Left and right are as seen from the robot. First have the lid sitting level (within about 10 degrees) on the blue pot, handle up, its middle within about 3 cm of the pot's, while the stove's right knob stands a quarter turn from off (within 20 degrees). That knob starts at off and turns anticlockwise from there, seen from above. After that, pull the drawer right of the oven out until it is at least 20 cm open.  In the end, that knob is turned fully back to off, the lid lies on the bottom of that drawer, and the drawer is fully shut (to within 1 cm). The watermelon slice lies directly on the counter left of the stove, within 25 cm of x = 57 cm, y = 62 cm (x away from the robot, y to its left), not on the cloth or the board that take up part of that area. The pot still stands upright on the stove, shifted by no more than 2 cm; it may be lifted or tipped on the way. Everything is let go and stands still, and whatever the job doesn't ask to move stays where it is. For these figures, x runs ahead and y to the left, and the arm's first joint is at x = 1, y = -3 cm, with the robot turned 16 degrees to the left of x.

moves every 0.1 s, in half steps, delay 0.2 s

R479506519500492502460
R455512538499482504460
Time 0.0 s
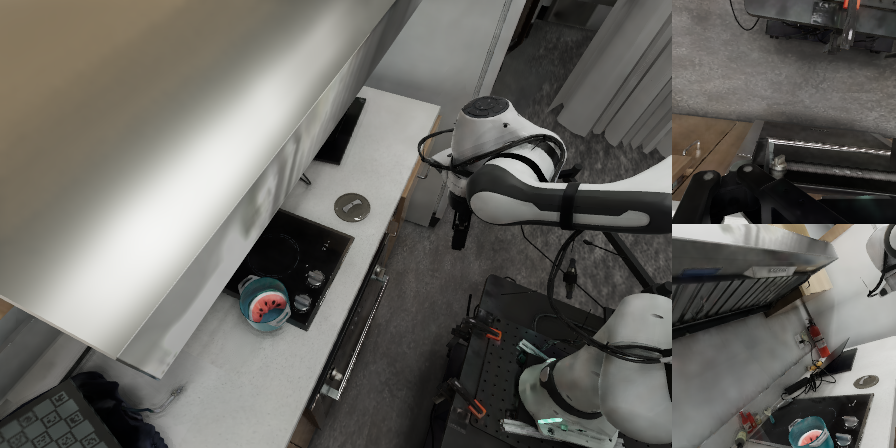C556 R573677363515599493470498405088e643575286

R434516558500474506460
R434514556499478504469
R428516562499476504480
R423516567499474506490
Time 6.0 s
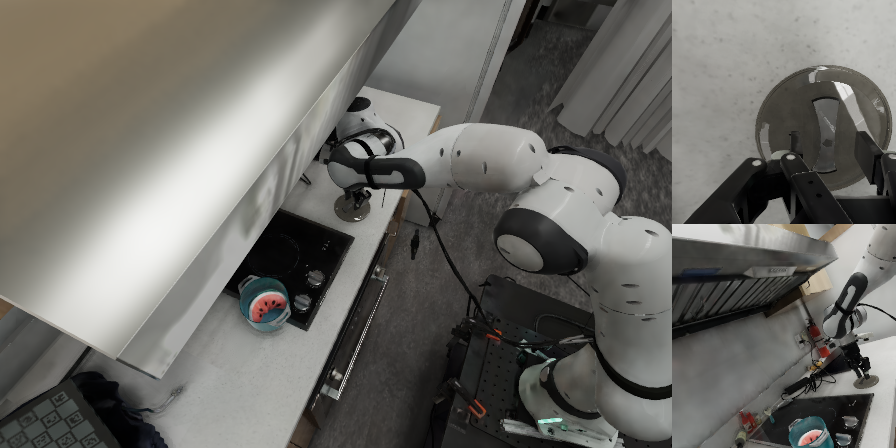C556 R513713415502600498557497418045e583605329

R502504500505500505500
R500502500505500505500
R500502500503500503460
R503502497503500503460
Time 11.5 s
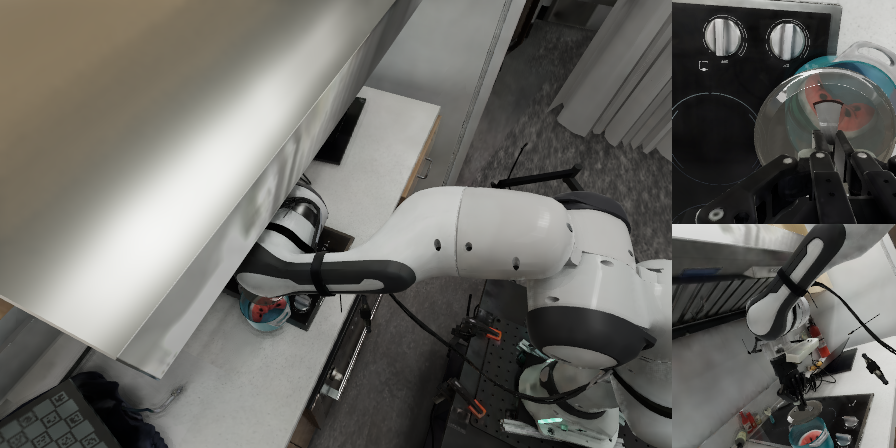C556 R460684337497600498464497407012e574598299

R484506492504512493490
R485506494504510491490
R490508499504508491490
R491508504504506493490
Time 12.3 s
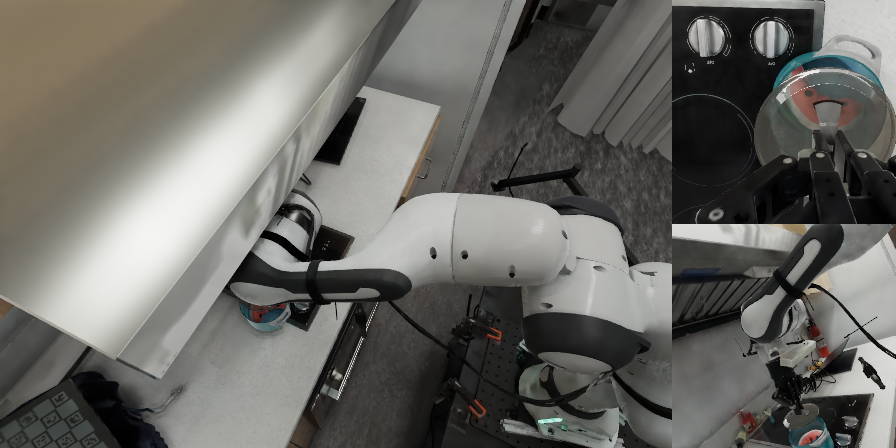C556 R458684335497600498460497408011e573599298

R491498510505504497490
R492494508
R495490505
R498492501
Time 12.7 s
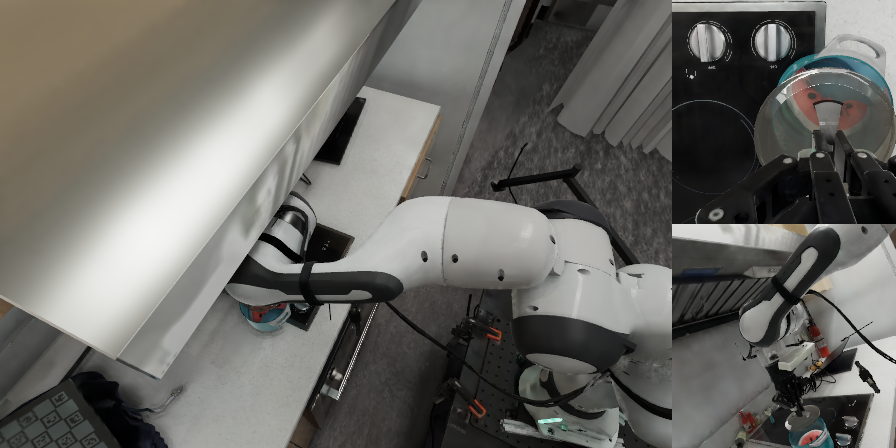C556 R458686336500600499458499409011e571602299

R502494500
hold
R504502499
R504502499
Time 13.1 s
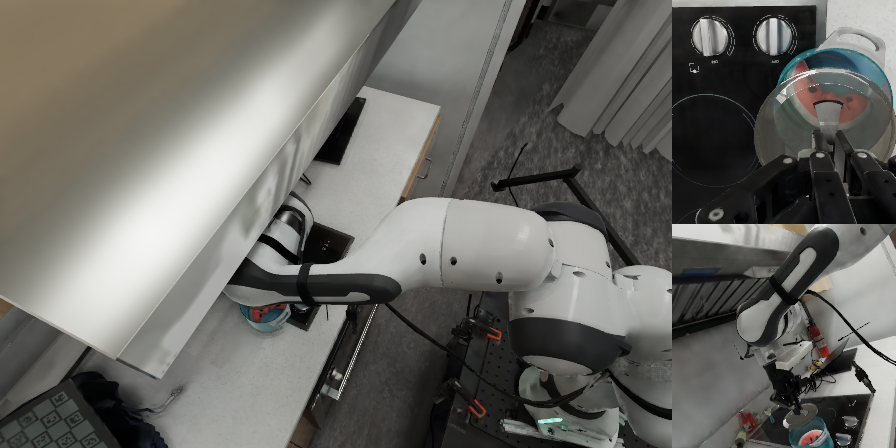C556 R457684336500600500458500409011e570602298

R504502499
R504502499
R504502499
R504502499
R504502499
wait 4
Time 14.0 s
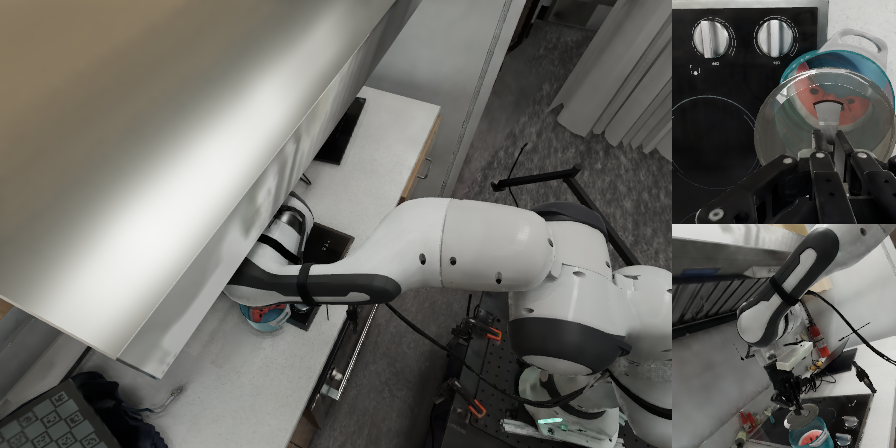C556 R457685336501600500458500409012e570602298

hold
R500496498
R501504490
R502512482
R501514482
R499518481
R496518483
R496518484
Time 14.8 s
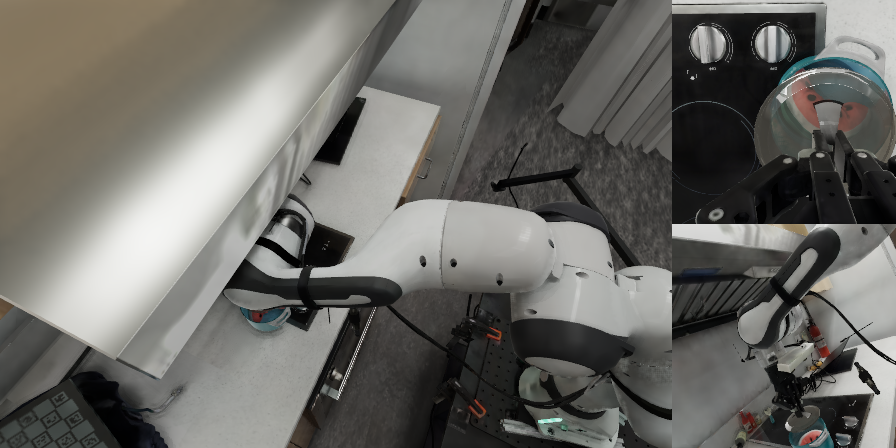C556 R458687334502600500458501409012e570602298

R495516486
R497516489
R496516491
R496516493
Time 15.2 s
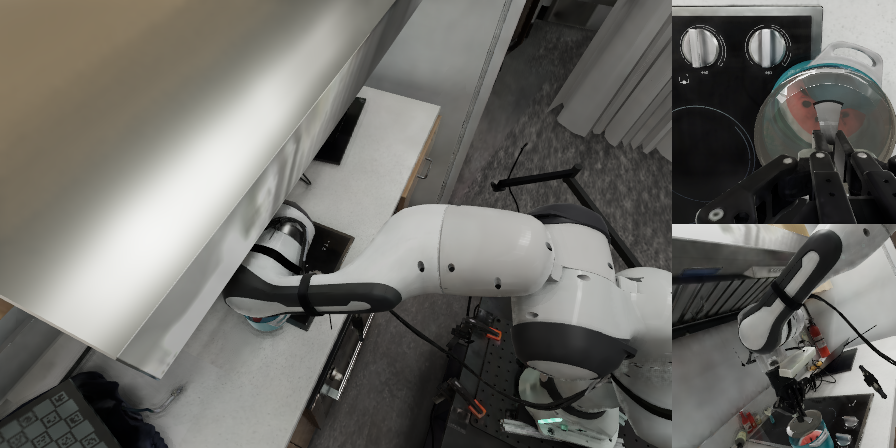C556 R458689333502600500459501409012e570602297

R495510495
R493506494
R493502494
R491500494
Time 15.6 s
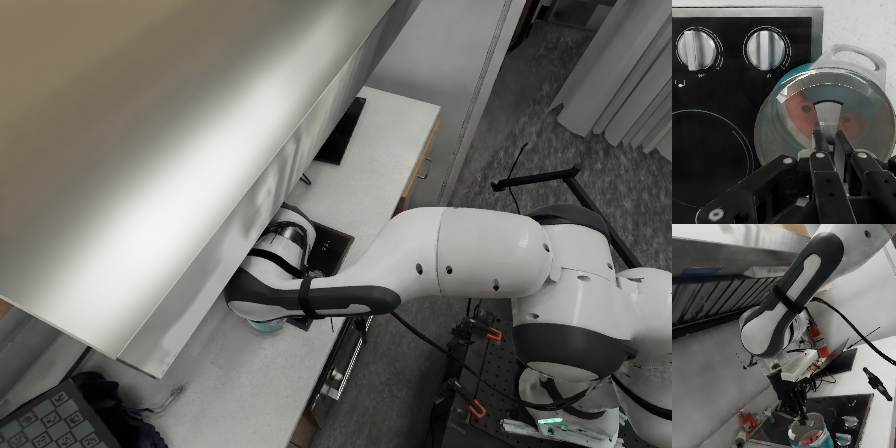C556 R459691333502600500459501409012e570602297

R491500494
R491500494
R495500495
R497500495
hold
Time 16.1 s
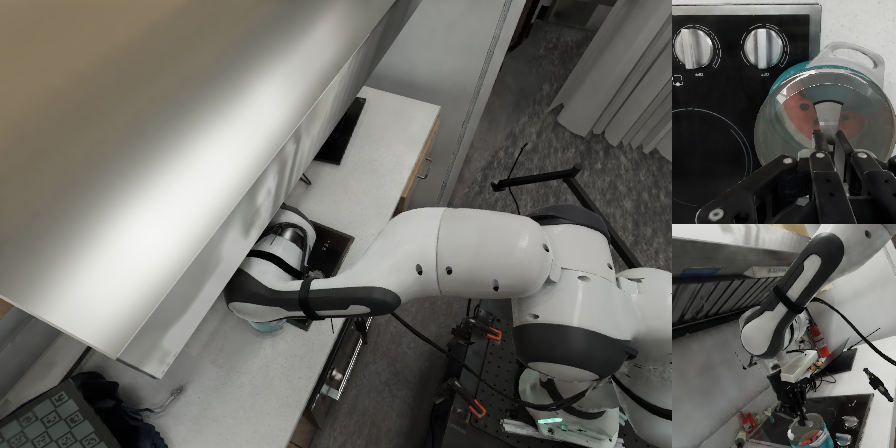C556 R458691332501600500458500409012e570602297

hold
hold
R501504502
R501508504
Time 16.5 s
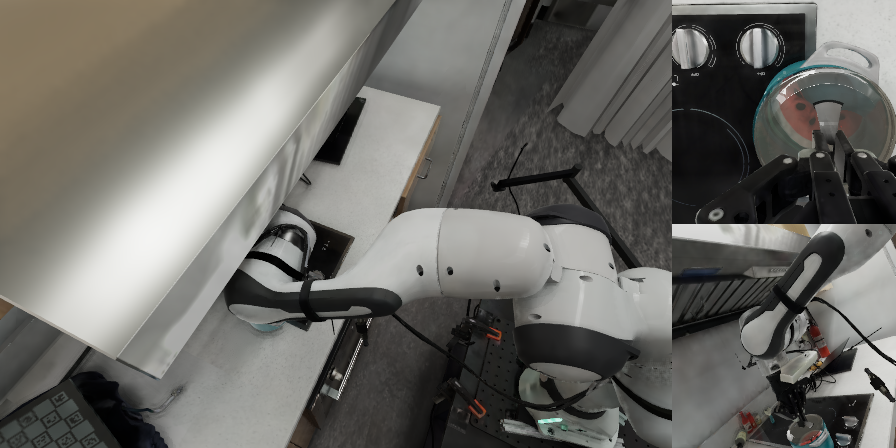C556 R458691331500600500458500409012e571601297

R501510504
R499512504
R499510504
R497506503
R497504503
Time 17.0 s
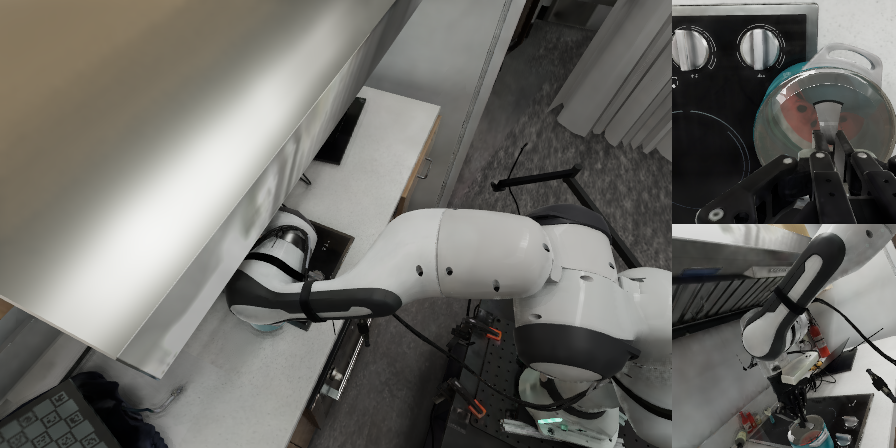C556 R458693332500600500458500409012e571601297

R497502503
R497502503
R497502503
R497502503
R497502503
R497502503
R498502501
R498502501
R496502501
R496502501
R496502501
R496502501
R496502501
R498502501
R498502501
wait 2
R498500501500498500514
R498500501500498500514
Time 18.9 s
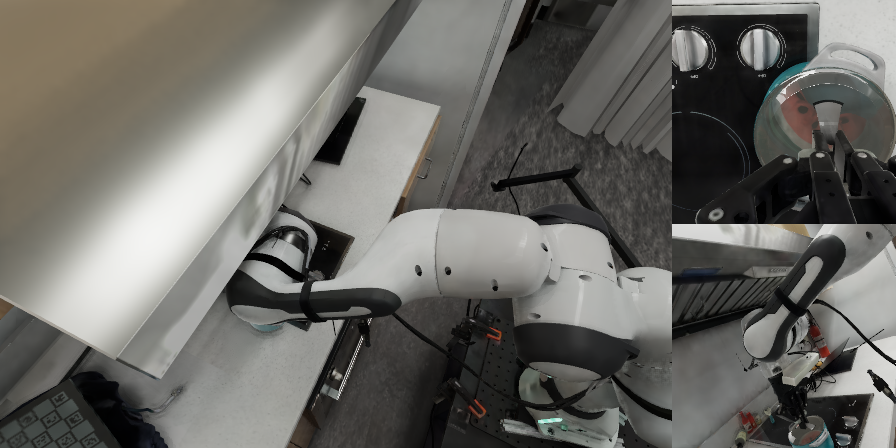C556 R458693332500600500458500409012e570602297

R500498502500498500514
R500500500500498500505
hold
hold
